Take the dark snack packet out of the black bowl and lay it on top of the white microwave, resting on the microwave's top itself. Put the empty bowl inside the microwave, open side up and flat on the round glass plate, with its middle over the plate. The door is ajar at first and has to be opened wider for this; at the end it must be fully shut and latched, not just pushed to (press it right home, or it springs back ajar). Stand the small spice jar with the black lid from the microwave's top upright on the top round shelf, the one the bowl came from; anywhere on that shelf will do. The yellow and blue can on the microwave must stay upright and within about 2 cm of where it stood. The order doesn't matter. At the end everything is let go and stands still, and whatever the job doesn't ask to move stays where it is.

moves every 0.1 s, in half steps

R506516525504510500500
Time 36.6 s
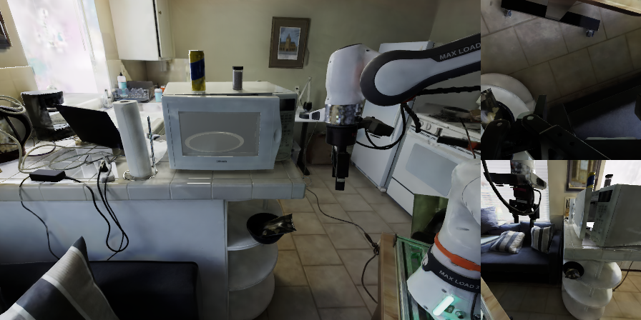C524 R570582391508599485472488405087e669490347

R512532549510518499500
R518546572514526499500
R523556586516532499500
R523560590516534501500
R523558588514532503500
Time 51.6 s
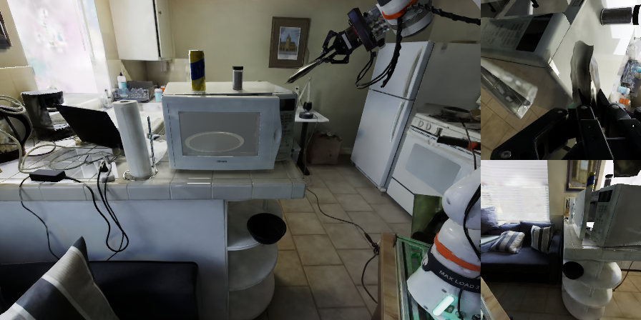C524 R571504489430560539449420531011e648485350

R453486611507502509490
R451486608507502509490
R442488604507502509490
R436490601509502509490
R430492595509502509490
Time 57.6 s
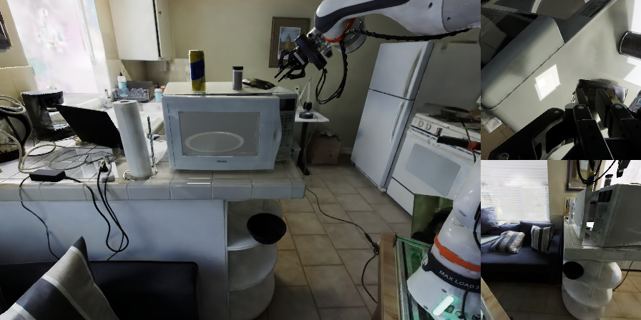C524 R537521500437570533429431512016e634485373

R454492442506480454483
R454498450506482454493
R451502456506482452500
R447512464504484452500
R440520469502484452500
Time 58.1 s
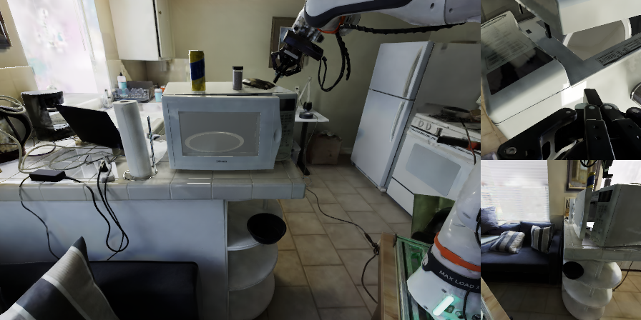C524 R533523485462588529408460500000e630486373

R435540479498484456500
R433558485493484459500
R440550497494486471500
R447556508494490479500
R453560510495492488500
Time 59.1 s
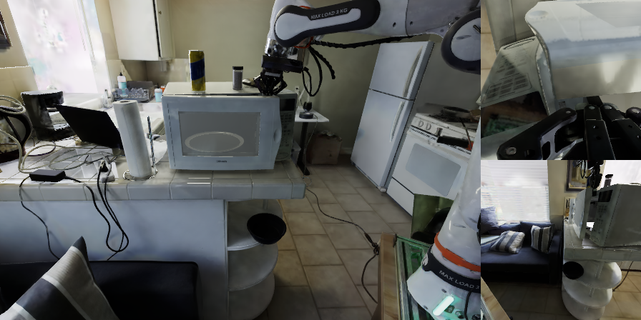C524 R525542479487597521401487494000e619490381

R480500418496496500500
R486496399492496497500
R489496389490494495500
R491496393490494495500
R488498395492496495500
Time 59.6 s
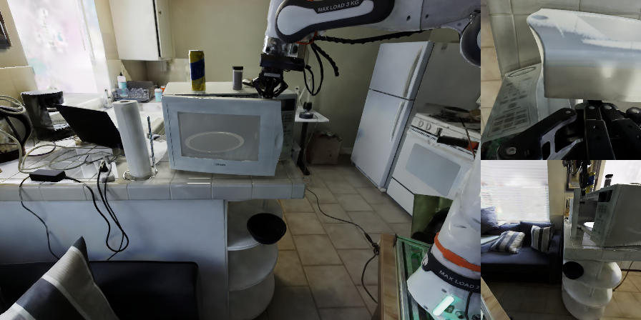C524 R524542462490598516401491494000e622488375

R484500396492496495500
R482502400492496495500
R476502400494496498500
R472502399494496500500
R470500403496496500500
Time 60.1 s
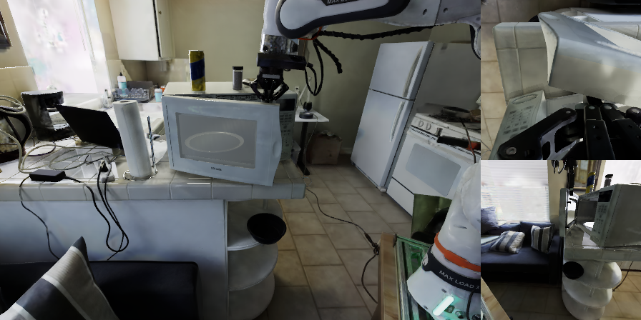C524 R522542445493599512400494495000e625486370

R466500401
R462500401
R460500404
R455500406504494504500
R451498406506494504500
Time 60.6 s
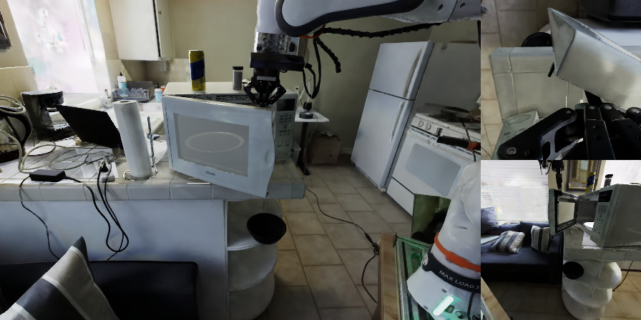C524 R516542428494599512400495494000e627485366

R451498412507496507500
R443498413509496509500
R434500416513496511500
R432500420513494513500
R426500422515494513500
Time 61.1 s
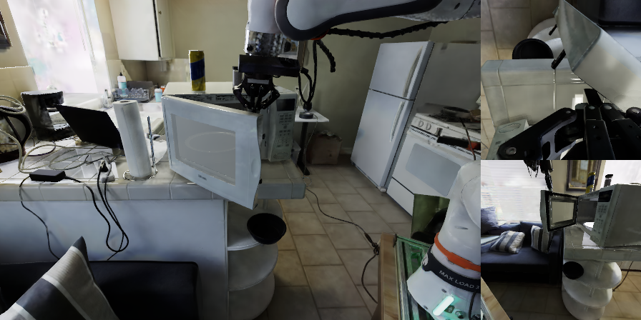C524 R508542413492598519400493494000e627485362

R422500422517494515500
R424500426517494515500
R418500427519494516500
R413500431521494516500
R411502435519494516500
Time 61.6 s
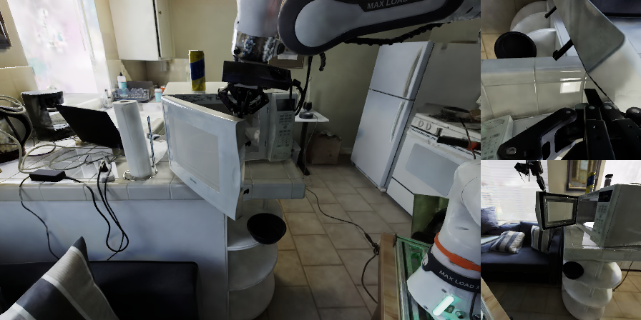C524 R498541401486594532401487492000e626485360

R424504450511494513500
R427506458509494511500
R430504466507494511500
R430502468507494511500
R432502466505494508500
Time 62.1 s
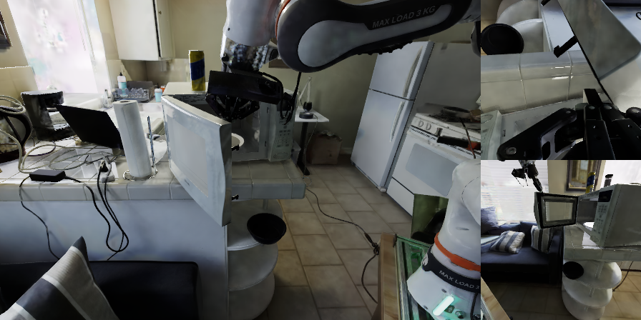C524 R492542395482589541402484491000e624486359

R436500469503494508500
R438500471501494508500
R442500473502494506500
R444500473502494506500
R444500473500494506500
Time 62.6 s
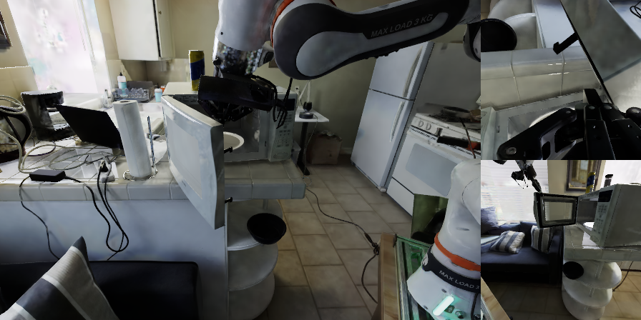C524 R488542392480587545402482490000e621486360

R448500474500494506500
R452500476498492506500
R457502481496492504500
R461502483496492504500
R461500485496494504500
R463500483496494504500
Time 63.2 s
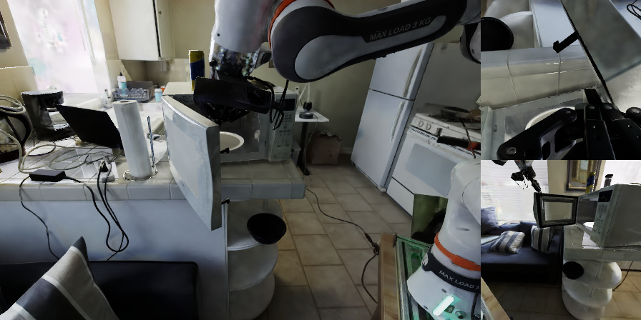C524 R486542391479586546402481490000e620487360

R463502483496494504500
R467502485496494504500
R475502492496496502500
R486502497
R496500502
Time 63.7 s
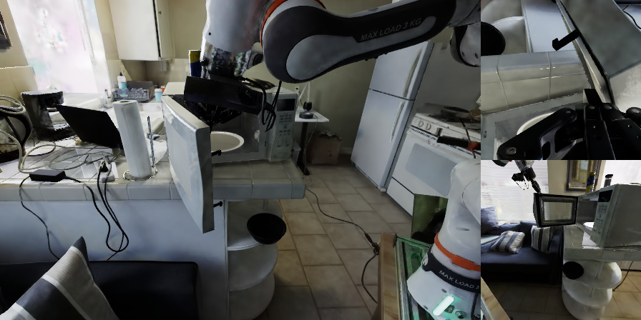C524 R481542389476587544403480488000e617488361

hold
R506498500
R506498500
R508498499
R508500501
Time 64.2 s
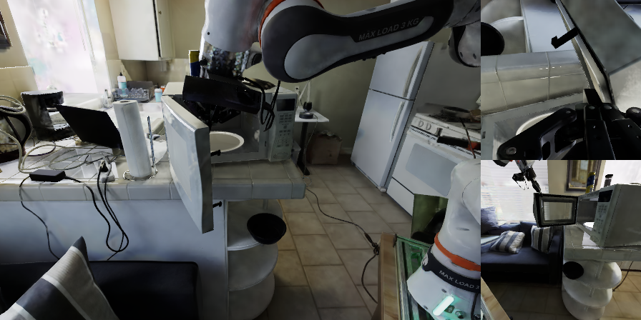C524 R481542389476587544403479488000e616488361

R508500501
R508500499
R506500498
R506500496
R506500498
R506500498
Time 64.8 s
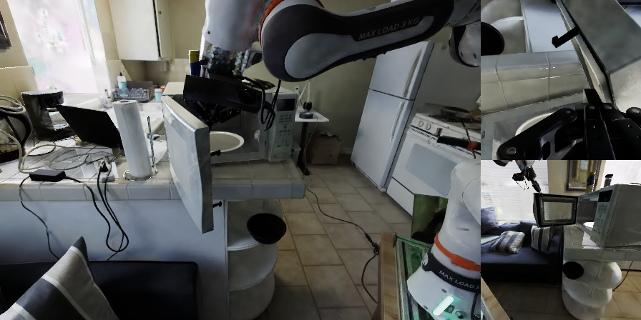C524 R481542389476587544403480488000e617488361

R506500498
R506502500
R506502500
R504502500
hold
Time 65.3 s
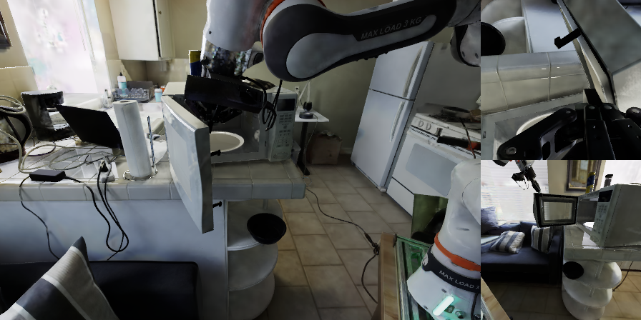C524 R482542389476587544403480487000e617487361

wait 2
R507474507
R515450513502500500500
R525418536506498500500
R530396555510496501500
R529394583512494501500
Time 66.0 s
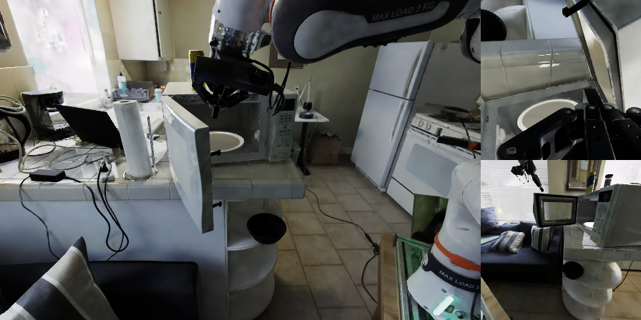C524 R485531394475585546403480485000e621486360

R528404601516494501500
R520428606516494501540
R514446603518494499540
R503458593518492501540
R499464592520492502540
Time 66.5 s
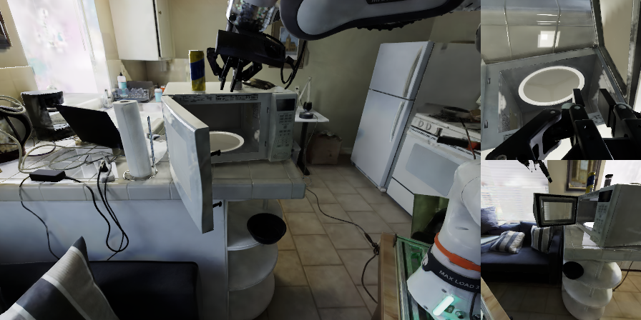C524 R491519412474581553404481481026e626485360

R498466596520492502540
R500468594522492502533
R502472598522492502524
R504474599522492502515
R506478595522492502505
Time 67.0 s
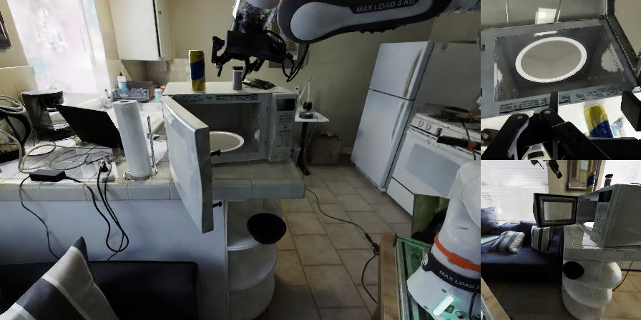C524 R493514429472575560404483476065e626485362

R508478595524492502500
R510480597524492500500
R511482593522492500500
R511484593522492500500
R510484595524494500500
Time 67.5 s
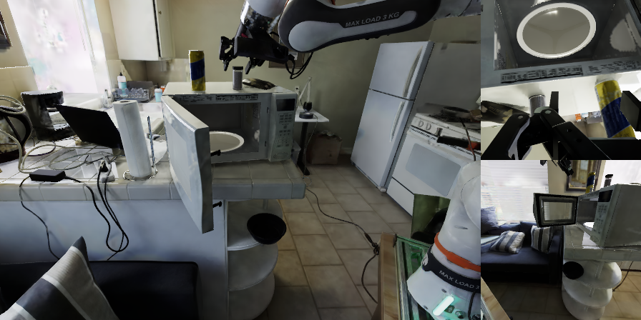C524 R496511447470568567405486471064e627485363

R511486593524494498500
R511488593522492498500
R508488595522492498500
R507490593522492498500
R504492597522492498500
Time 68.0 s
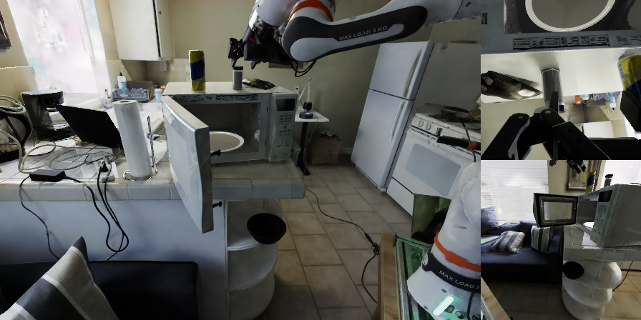C524 R502508464469560574406491468064e628485366

R500494594522492498500
R497496592522494496500
R490498569518494497500
R487500559514494497500
R484498551514494497500
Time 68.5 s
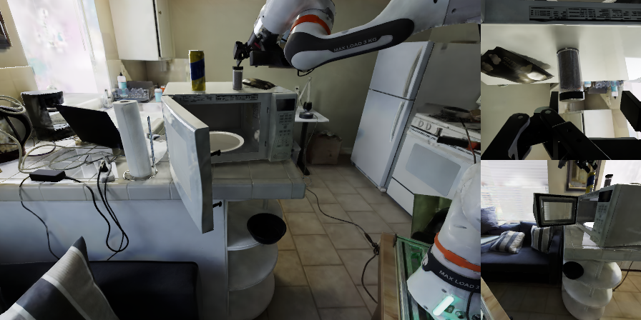C524 R505508477469554578406496466064e627486368

R484496549514494497500
R482496547512494499500
R481496541512494499500
R479496536510494499500
R479494534510494499500
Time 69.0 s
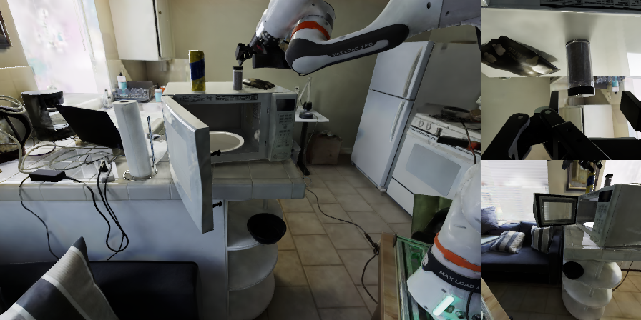C524 R507508483469551580406498466064e627486370

R477494532510494499500
R477494534510496499500
R477496532510496499500
R474496526508496499500
R472496522508496499500
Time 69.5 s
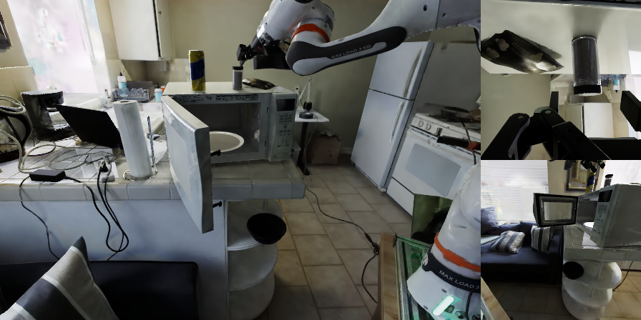C524 R508508486470550581406499465064e626486371

R472494518506496500500
R473494516506496500500
R473494516506496500500
R473494516506496500500
R475496514506496500500
R481498511
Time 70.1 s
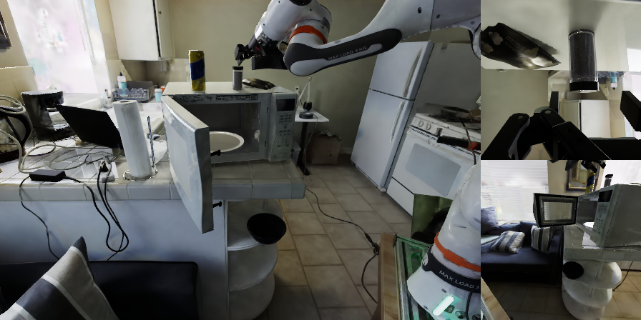C524 R506507487468548582407500464064e625487372

R488500505
R494498500
R498496496
R502496494
R504500494
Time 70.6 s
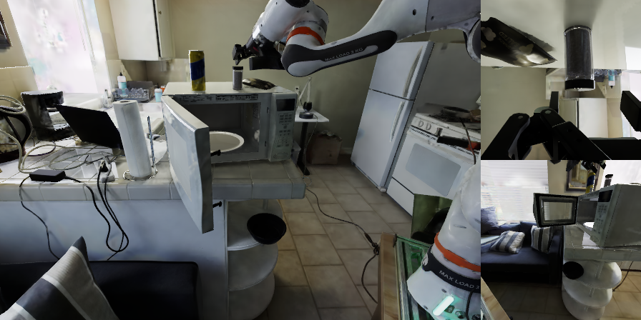C524 R504507489467547582407500463064e624487373

R506502496
R506502496
R506502496
R506502496
R506502496
R506502496
R506502496
R506502496
R506502496
R504502496
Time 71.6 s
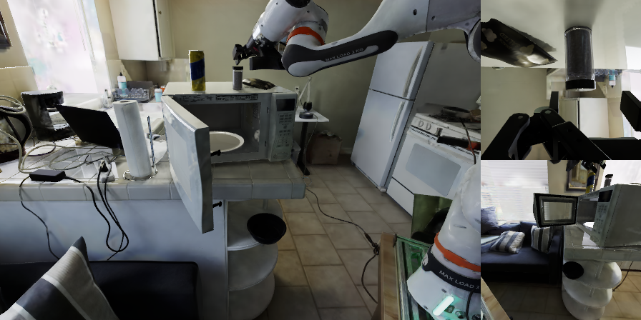C524 R504507488468547582407500463064e624487373

R504502496
R502500498
hold
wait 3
R490516525
R480530549
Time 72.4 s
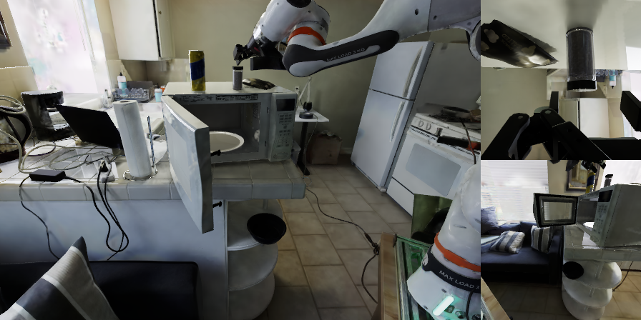C524 R505508489468547582407500464064e624487373

R473540564
R459546581
R448544592
R449534586
R449528582
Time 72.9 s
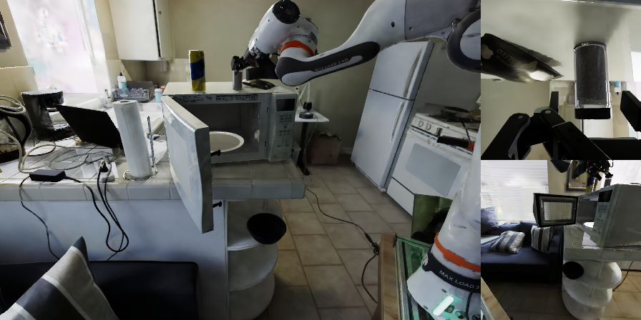C524 R502517499470549582406501465064e618490380

R452522578
R454516573504496504500
R458514569504496502500
R466508553
R471502540
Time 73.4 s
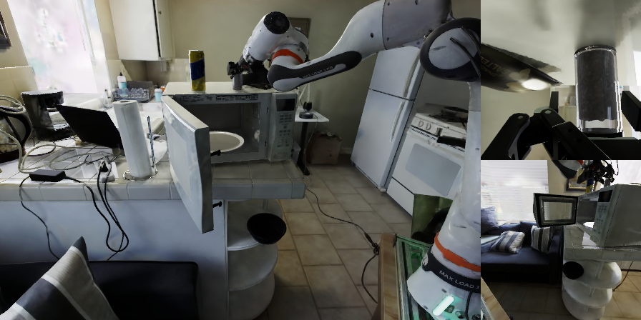C524 R498522507470549582406501466064e612494386

R476496528502494502460
R480492522502494502460
R482492521502494502460
R482494519502494502460
R485498517502496500460
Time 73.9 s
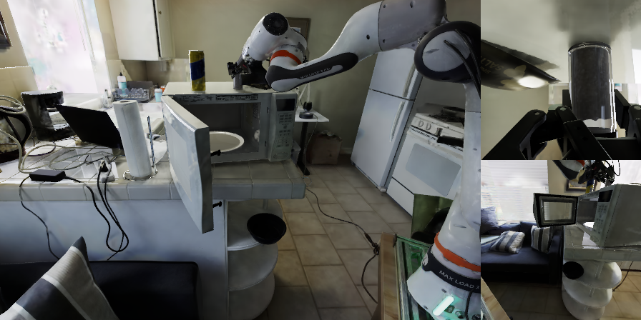C524 R497521510469547582407501464043e611495387

R487498513500496500460
R490498505500498500460
R494498500
R496498496
R500498494
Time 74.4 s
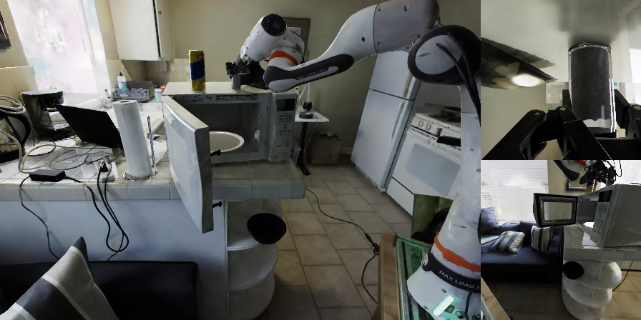C524 R495521511468547582407501463043e609497389

R502498496
R509482485498500500490
R516466473496498500490
R528458446494496496490
R542456425491494493490
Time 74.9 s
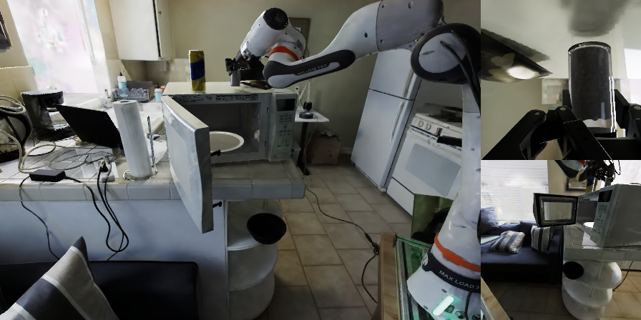C524 R494518509466548581408499461043e610496389

R546470425491496491490
R555486412487496489490
R562500407487494487490
R564508405485494487490
R558512422489496487490
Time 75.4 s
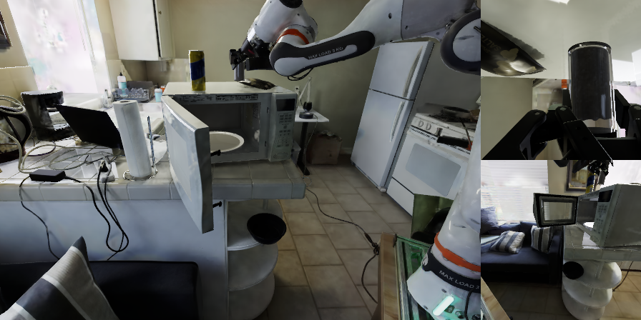C524 R498511496462554575411500455043e618490380

R560516431489496487490
R557520438489496489490
R557522444489498489490
R554520450491498491490
R550518456493500491490
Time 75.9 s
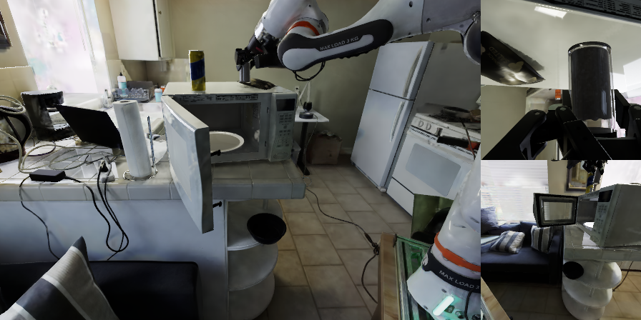C524 R503512488461559571413501451043e623487375

R545518459493500491490
R543518463493500493490
R541516465493500493490
R541516467494500494490
R539514469494502494490
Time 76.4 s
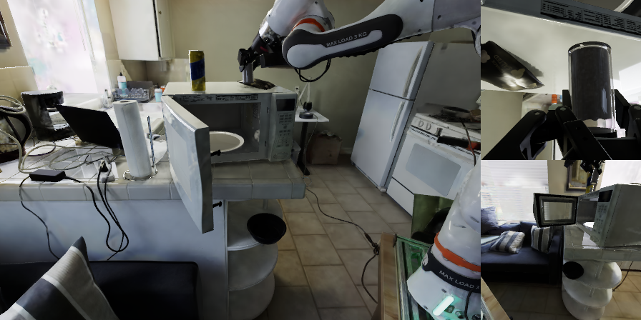C524 R505513484460561569414502449043e626486372

R536514473494502494490
R532514478496502494490
R530514482496504496490
R527514484496504496490
R527512484496504496490
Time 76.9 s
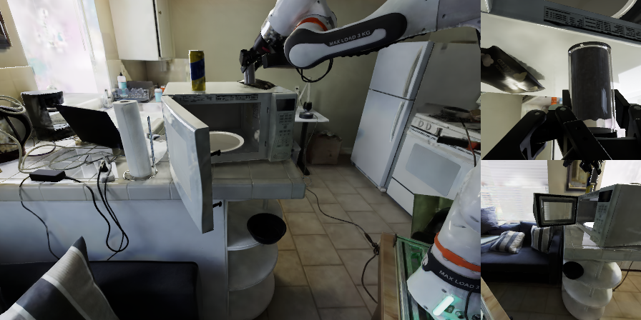C524 R507513483461562568414502449043e627486371

R523508486
R517504487
R511502493
R502502496
hold
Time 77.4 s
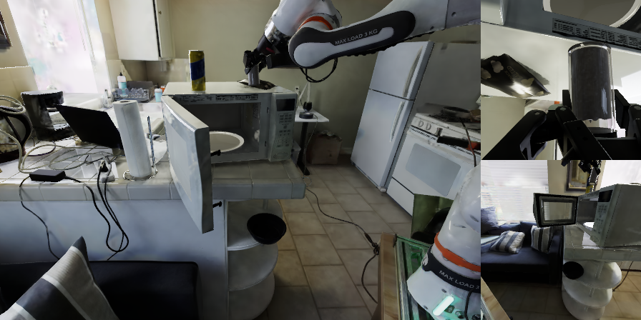C524 R510514481463564568414503450043e630485368

R494502502
R494500504
R494500504
R494500504
R496500504
R496500506
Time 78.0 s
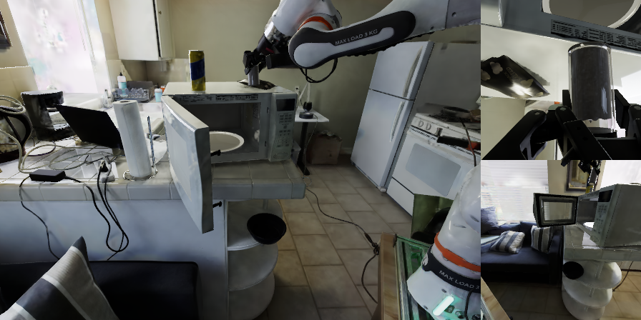C524 R510514480463564568413503450043e630485368

R496500506
R496500506
R496500506
R496498506
R498496504
R498494504
R498496502
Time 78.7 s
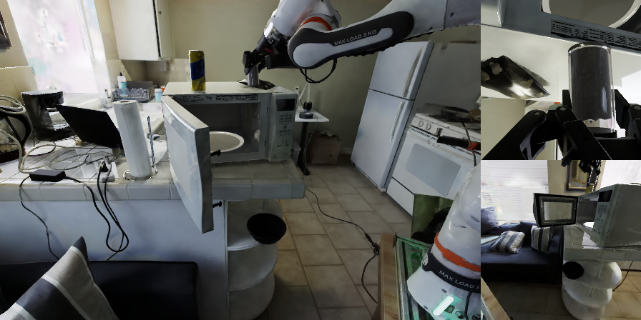C524 R510514481463564568413503450043e629485369

hold
hold
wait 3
R522510482494494496490
R543522463491490493490
R560530449485486491490
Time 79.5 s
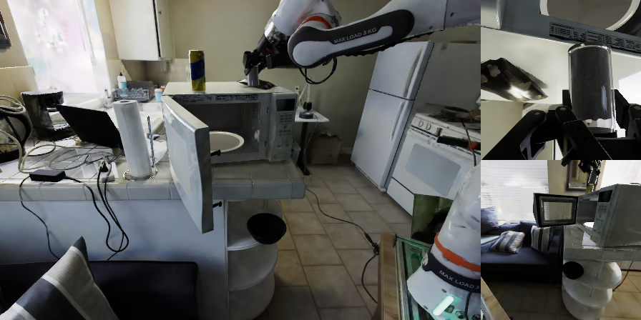C524 R510516480462566565414502448043e630485368

R581542440483482487490
R595548437483480487490
R599552438483480487490
R603560444483482487490
R602566448483482487490
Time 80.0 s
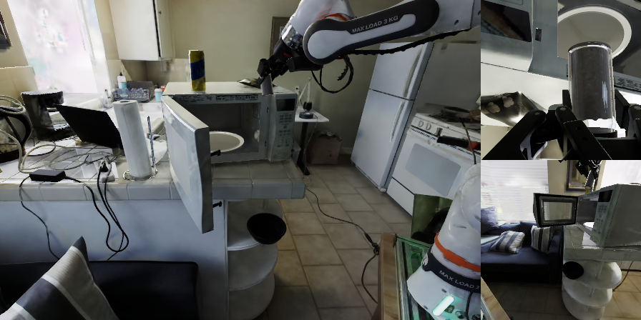C524 R523523474461574554420502440043e638484362

R596566454485482487490
R594568457485480487490
R593570461485480489490
R589568465485480489490
R589572469485480489490
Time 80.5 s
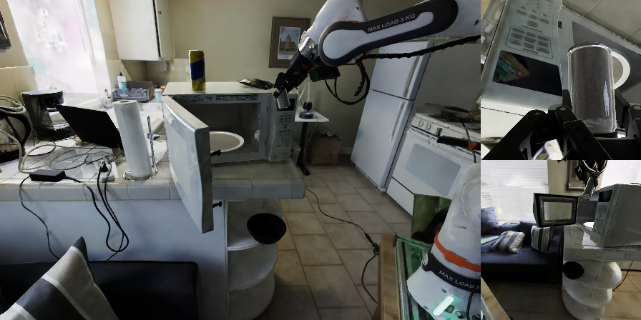C524 R538535471462582543426502432043e646484359

R585574471487480489490
R580572472487482491490
R576576474487482491490
R574578478487480491490
R570576480489480493490
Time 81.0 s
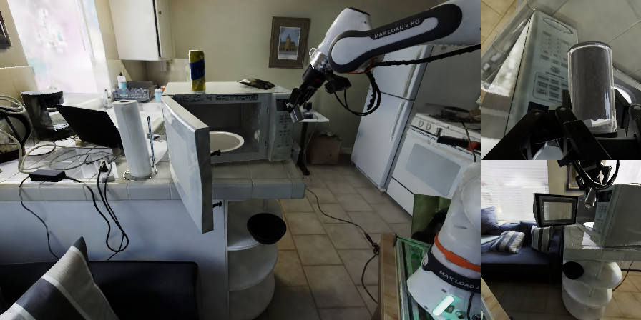C524 R551548472465588533433501426043e650484359

R565578485489480493490
R561580487491480493490
R557578489491480493490
R553582494490482495490
R548584502492482495490
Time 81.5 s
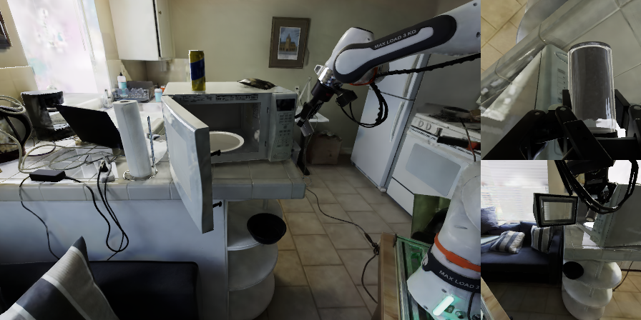C524 R562562473467591525441500419043e652485361

R542586507492482495490
R537588515494482496490
R530590521496482496490
R528588524498484498490
R524592528498484498490
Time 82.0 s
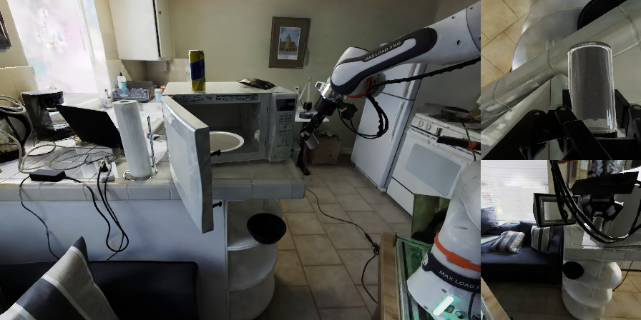C524 R570577477469593517449499414043e648485367

R524592530498486498490
R522590532500486498490
R521590536500486500490
R519590540502486500490
R519586544502488500490
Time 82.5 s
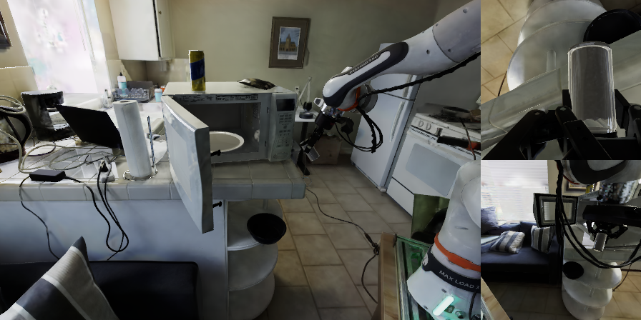C524 R574593482468594513457497410043e638486374

R516588549504488502490
R512588553504488502490
R512588553504488502490
R511590557504490504490
R513590561506490504490
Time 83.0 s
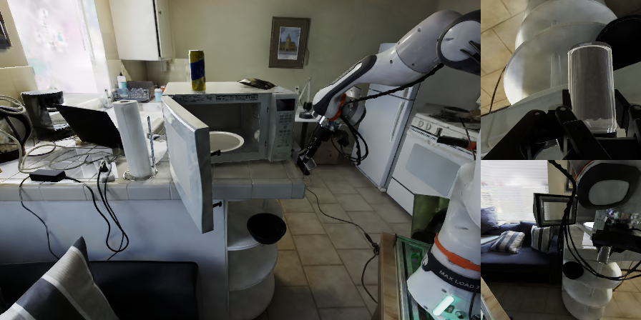C524 R575608490464593511464497407043e625490384

R513588561506490506490
R509590561503490508490
R503590562503492512490
R499586560503492514490
R495586562503492516490
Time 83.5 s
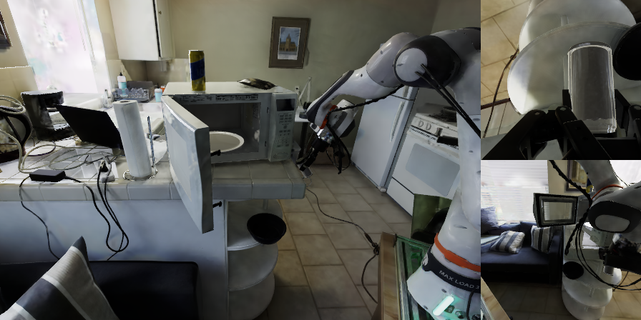C524 R576623500459590512469498405043e614498396

R493584562503492518490
R491580561502492520490
R487580563502492522490
R485580565504494524490
R483576565504494524490
